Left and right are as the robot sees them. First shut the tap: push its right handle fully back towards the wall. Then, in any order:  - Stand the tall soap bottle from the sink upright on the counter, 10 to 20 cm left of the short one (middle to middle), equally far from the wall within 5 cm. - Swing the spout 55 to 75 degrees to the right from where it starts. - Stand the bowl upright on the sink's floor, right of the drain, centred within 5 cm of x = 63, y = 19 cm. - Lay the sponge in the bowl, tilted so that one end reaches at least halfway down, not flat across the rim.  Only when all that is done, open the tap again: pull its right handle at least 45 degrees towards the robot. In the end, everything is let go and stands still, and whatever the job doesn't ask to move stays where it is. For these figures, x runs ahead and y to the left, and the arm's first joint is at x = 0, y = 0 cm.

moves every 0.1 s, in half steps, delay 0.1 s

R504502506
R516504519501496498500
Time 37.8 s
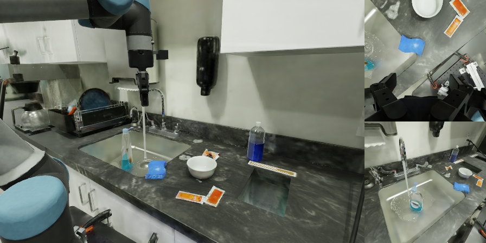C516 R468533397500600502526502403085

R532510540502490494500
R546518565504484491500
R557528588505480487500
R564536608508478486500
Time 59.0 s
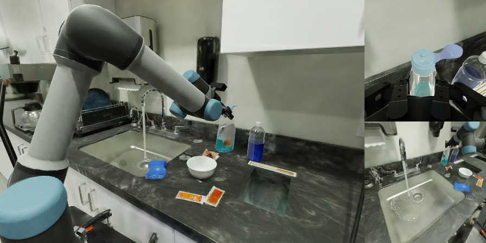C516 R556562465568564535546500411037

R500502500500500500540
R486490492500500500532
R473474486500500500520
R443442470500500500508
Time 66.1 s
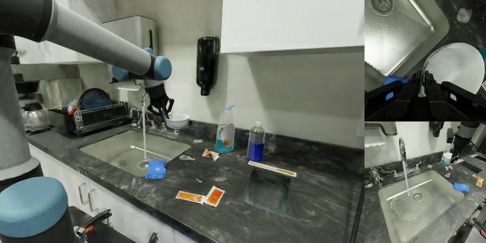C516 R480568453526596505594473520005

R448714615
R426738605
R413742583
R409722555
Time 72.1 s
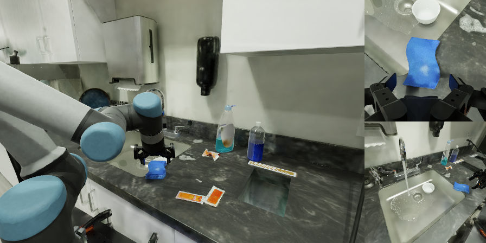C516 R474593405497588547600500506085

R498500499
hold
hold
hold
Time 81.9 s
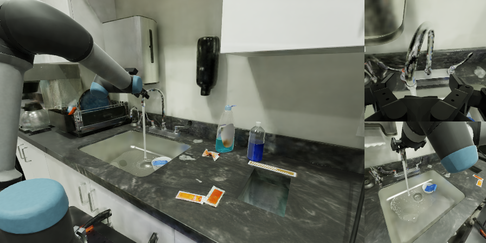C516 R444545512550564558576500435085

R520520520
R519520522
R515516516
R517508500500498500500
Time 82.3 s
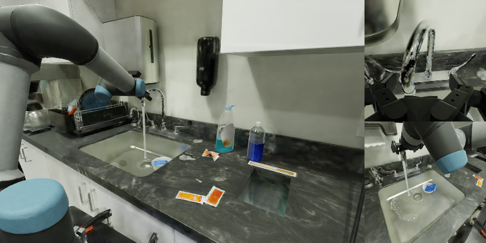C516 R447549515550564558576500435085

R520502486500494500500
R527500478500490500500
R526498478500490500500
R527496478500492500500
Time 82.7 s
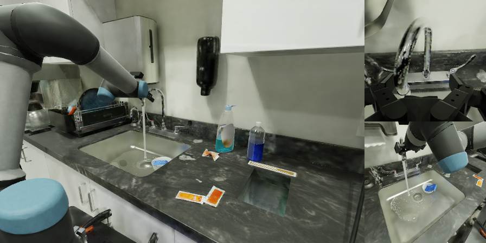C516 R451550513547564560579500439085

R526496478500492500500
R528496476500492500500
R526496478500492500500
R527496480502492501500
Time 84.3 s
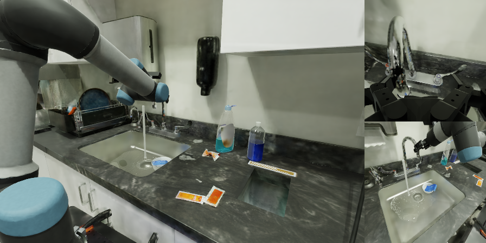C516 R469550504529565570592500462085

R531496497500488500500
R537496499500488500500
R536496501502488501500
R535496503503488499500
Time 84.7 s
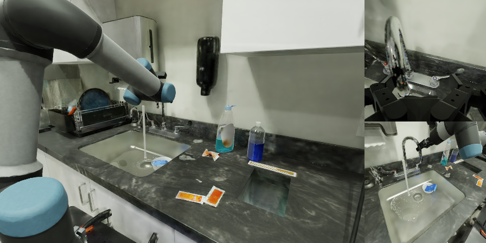C516 R475550503523565573595500470085

R533498502500488500500
R523498502500494500500
R513498501
R493468467
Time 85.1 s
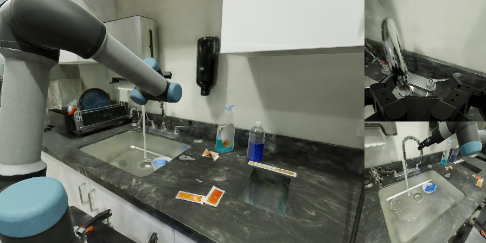C516 R479549503519564574597500475085

R479438436
R490434430496512511500
R511454449491522524500
R528470461490530533500
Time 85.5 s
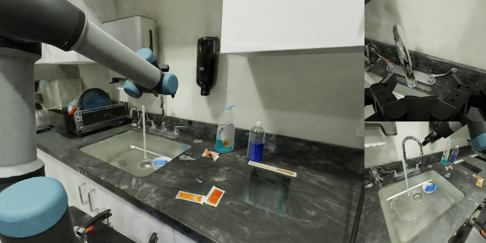C516 R477541494520566572596504471085

R528468461490530533500
R528468461490530533500
R528466461490530533500
R528466461492530533500
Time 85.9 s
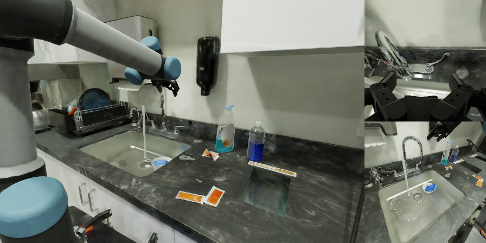C516 R482536487517576563586520453085

R526464461492530533500
R516476474494518521500
R508484490497508507500
R502494501
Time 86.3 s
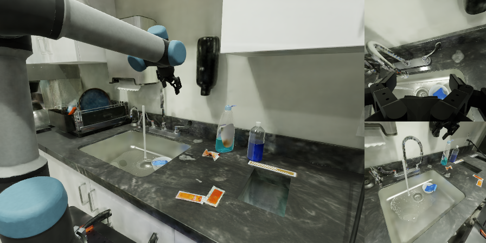C516 R485532482513581557573531439085

R502494501
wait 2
R503502503501502503500
R508516512500508506500
R514536525497516514500
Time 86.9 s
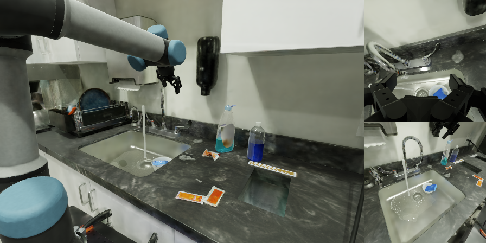C516 R486532482513581557572532438085

R522558538492526521500
R526576550490534526500
R528594556489540528500
R527608559489544530500
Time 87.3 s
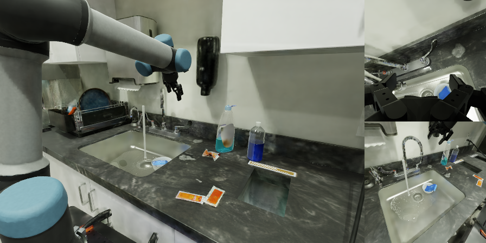C516 R490544490511586550553538424085

R524618560486548531500
R520624559486548531500
R516626555486548527500
R512624547487546523500
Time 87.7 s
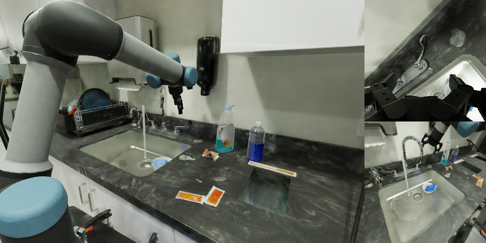C516 R494566501508591540520538410085

R510612542486542520500
R506598534489534517500
R503576527491526512500
R499550515493516506500
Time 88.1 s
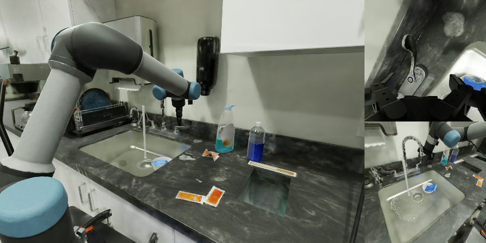C516 R496582507506594533496533406085

R500524506497508503500
R499510502
R499506502
R498506499
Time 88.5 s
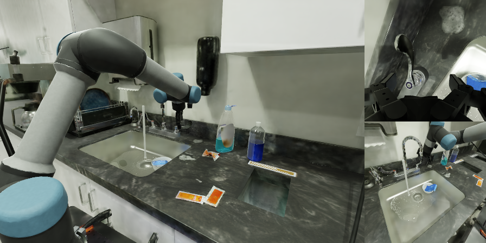C516 R496586508506595531490531405085

R498506499
R498504499
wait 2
R500514504
R501524509
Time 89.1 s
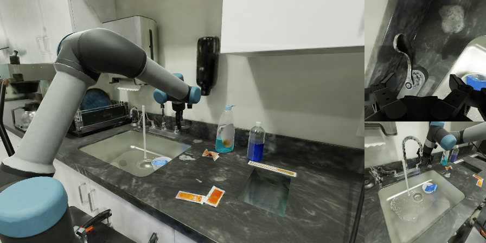C516 R496587508506595530490531405085

R502532511
R502530511
R504528512
R503518510
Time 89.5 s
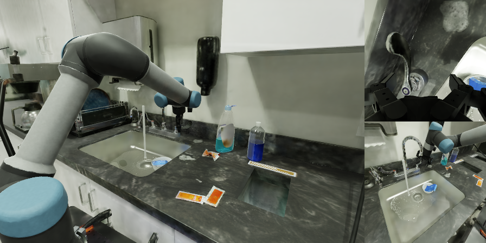C516 R496593510506595530490531405085

R503518510
R503520510
R502528511
R502528511
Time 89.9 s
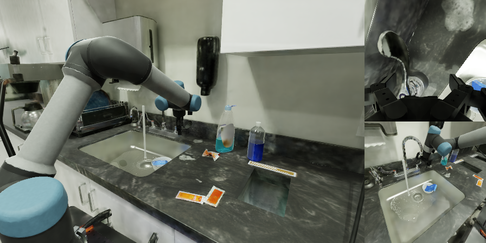C516 R496597511506595530490531405085

R503518510
R498504495495510502500
R492494482489522507500
R490492477488526508500
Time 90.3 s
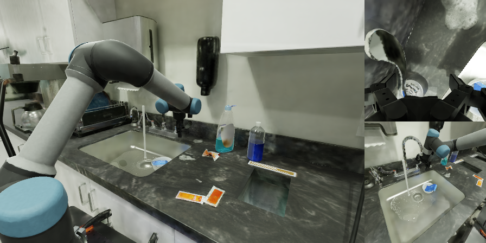C516 R496601511506596528486528405085

R488486481488528510500
R487482484486532510500
R483482483482538513500
R482482485482540513500
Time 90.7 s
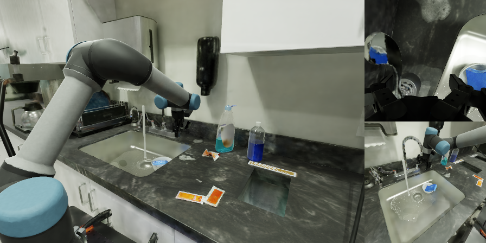C516 R494600508503598518466518407085

R480484486482540513500
R479486488481540512500
R476488491481538512500
R475488493480538514500
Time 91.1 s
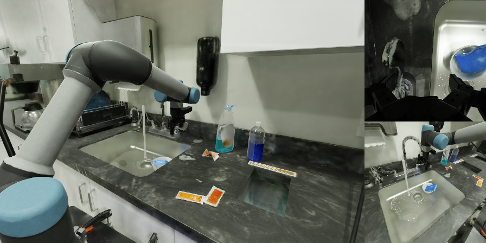C516 R490598505498600506443504418085

R474488496480538514500
R471488498482540514500
R481492499488524508500
R489494500496510505500
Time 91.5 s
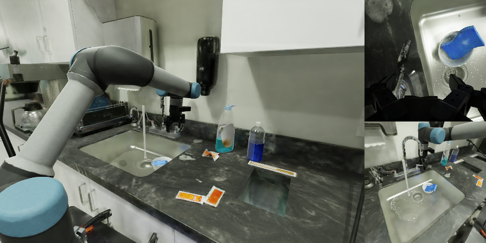C516 R486596504490599495425489434085

R499472502
R503446503
R507406498500482500500
R511382493501466498500
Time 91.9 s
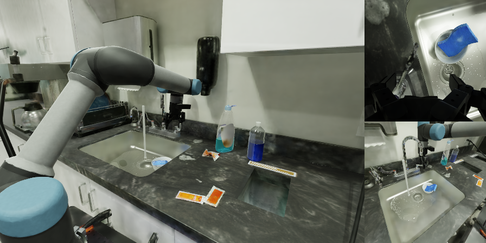C516 R486591504489599494425487435085

R505390463510466491500
R498412437519476484500
R491428417525484479500
R493428418524484477500
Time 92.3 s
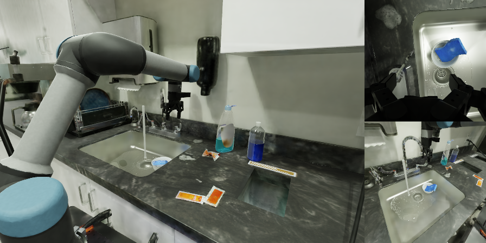C516 R486575497496600498437496422085

R493430416523486479500
R493430416523486479500
R496452447516490487500
R498476476507496492500
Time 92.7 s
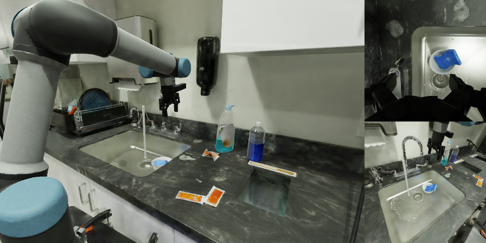C516 R484564482508599512445515418085

R503494499
R503494497
R501494498
R501494498
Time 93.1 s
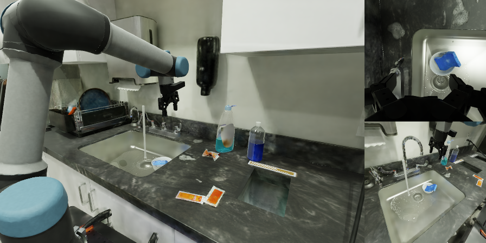C516 R484562481510599514446517417085

R500496500
hold
hold
hold
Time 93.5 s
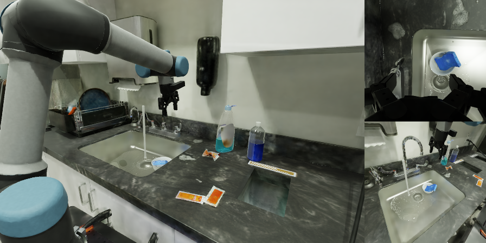C516 R484562481510599514446517417085

hold
hold
hold
hold
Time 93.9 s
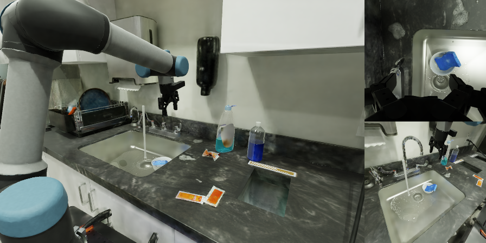C516 R484562481510598514446517417085

hold
hold
hold
hold
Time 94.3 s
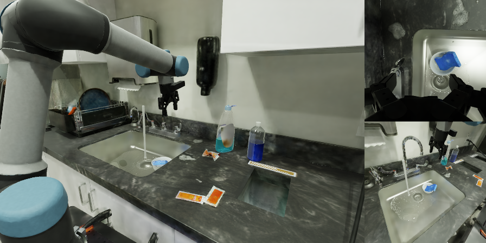C516 R484562481510598514446517417085

done
